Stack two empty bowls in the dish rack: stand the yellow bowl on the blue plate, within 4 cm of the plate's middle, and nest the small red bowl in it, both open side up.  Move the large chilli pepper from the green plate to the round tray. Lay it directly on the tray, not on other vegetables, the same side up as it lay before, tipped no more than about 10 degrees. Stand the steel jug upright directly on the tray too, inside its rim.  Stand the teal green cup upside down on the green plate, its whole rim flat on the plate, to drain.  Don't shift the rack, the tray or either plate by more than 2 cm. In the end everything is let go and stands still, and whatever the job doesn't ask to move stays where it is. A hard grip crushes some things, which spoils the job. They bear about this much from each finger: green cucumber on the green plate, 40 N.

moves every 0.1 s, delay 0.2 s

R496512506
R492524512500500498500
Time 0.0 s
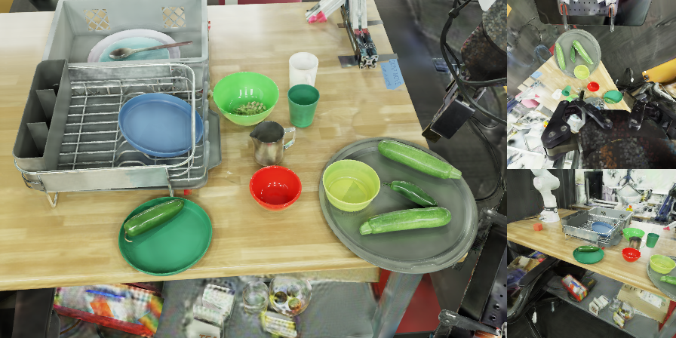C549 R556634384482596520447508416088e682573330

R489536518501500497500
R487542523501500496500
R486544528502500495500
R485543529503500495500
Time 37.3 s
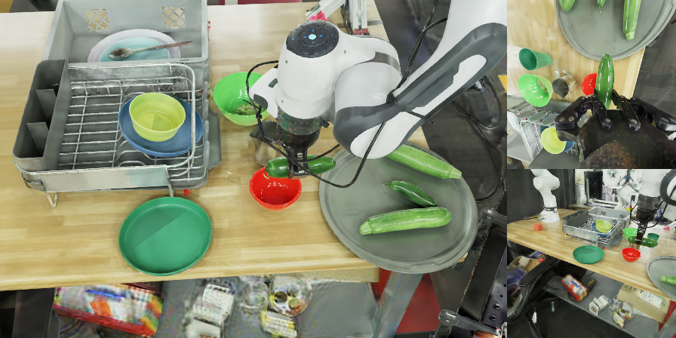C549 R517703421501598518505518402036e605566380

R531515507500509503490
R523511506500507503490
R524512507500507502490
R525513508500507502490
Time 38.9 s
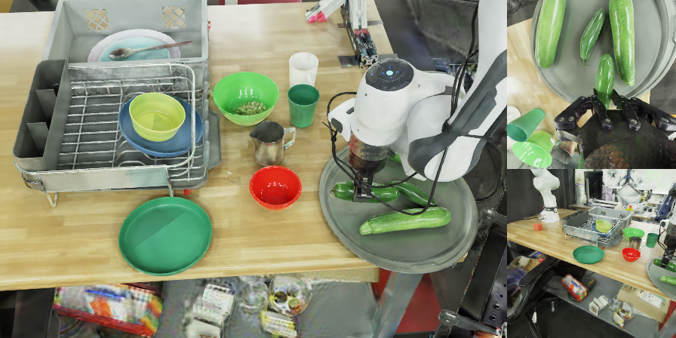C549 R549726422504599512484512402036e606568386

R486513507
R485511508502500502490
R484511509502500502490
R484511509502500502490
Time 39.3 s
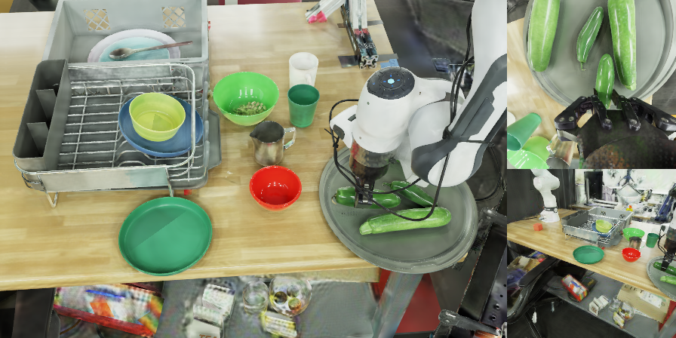C549 R550729422504599511483512402036e603570388

R484509509503500502490
R485507509503500501490
R485505508
R485503508
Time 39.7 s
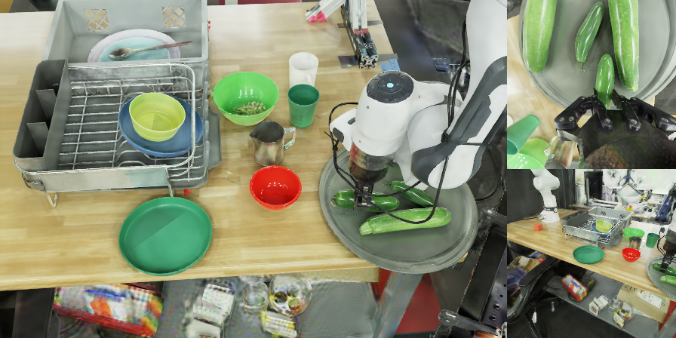C549 R549731422504599512483512402036e602571389

R485502509
R486502509
R488502508
R492503505
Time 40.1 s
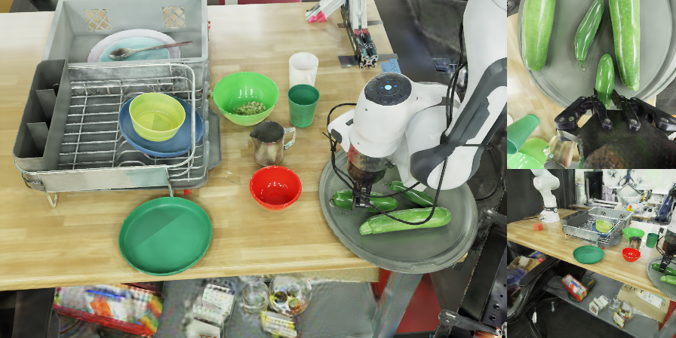C549 R548731423503599513483513402036e601572389

R496503502
hold
hold
hold
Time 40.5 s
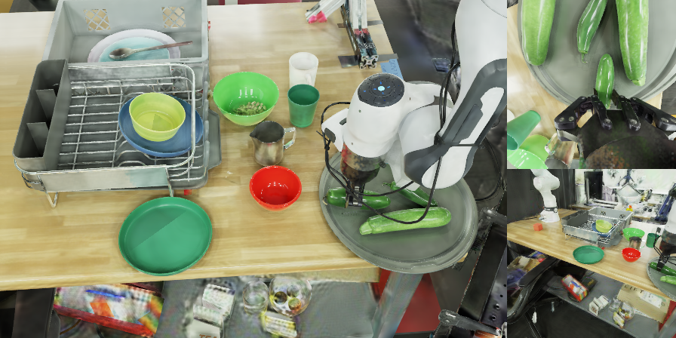C549 R546732424503599514483514402036e599573390

hold
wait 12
R501498500500500501515
R501498500500500501515
R501498500500500500515
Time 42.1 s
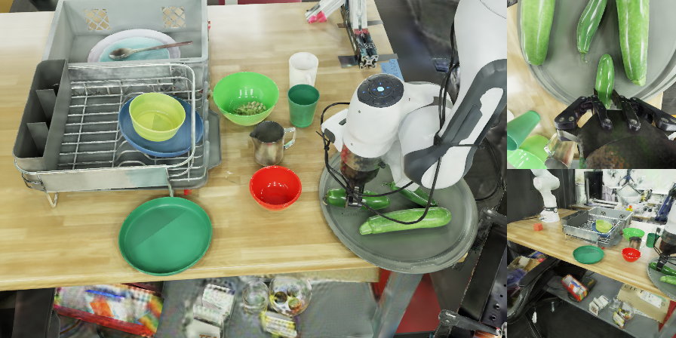C549 R546732424503599514483514402039e599573390

R501498500500499500509
R501483499
R501469498
R489454507498500500500
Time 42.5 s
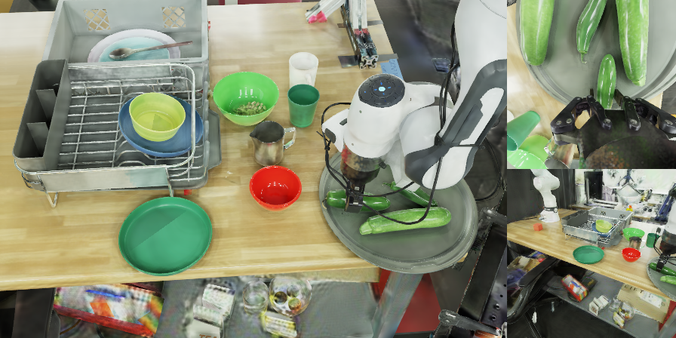C549 R545731424502599514483514402051e601571389

R480444516497500499500
R472450524496500499506
R468461528496499499506
R466473528495499499506
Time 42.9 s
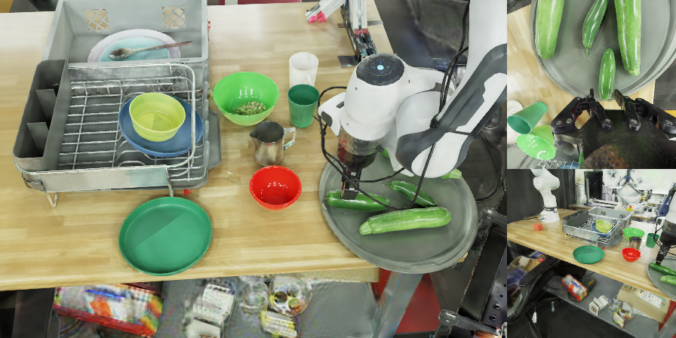C549 R539717429501599513483513402053e606568387

R473487519495499499500
R470493519494499499518
R466497520493500499518
R460498524493500499516
